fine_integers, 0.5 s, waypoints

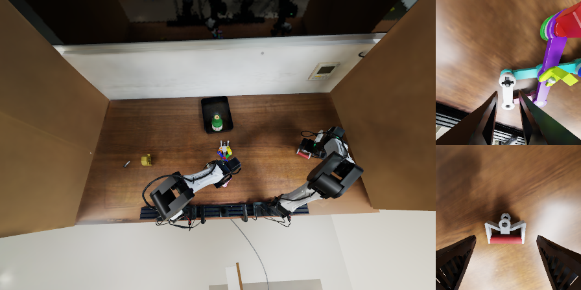R 308 -505 55, 18 -12 -98, -53 -85 0, 96. L 157 11 30, -4 -1 -100, 59 -81 -1, 34. Camera 28 26 910, 37 0 -93, -4 -100 -1
30763,-50489,5514,29403,-8418,3265,9588,15653,1055,3021,29861,9664,-642,3371

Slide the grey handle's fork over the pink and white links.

30979,-50488,2740,29680,-8190,3142,9598,15653,1055,3021,29861,9664,-642,3462
